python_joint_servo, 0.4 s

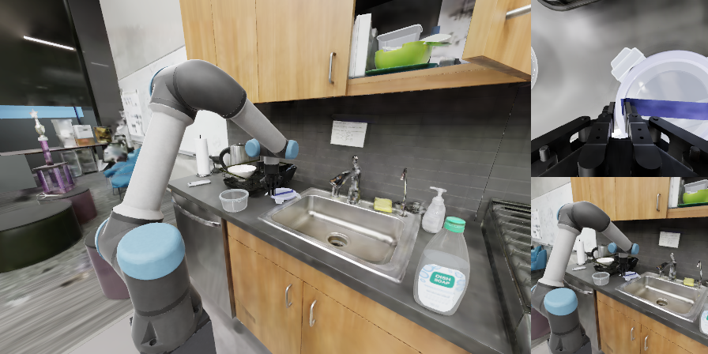R joints -171 -61 93 -122 -90 -64, 607 230 184, -1 0 -100, 96 -30 -1, 11. Camera -72 -413 568, 67 68 -31, 70 -71 -3
arm.servo_j([-2.988, -1.067, 1.629, -2.124, -1.567, -1.116])
arm.gripper.move(0.011)

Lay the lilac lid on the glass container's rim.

arm.servo_j([-2.936, -1.296, 1.763, -2.034, -1.567, -1.063])
arm.gripper.move(0.000)
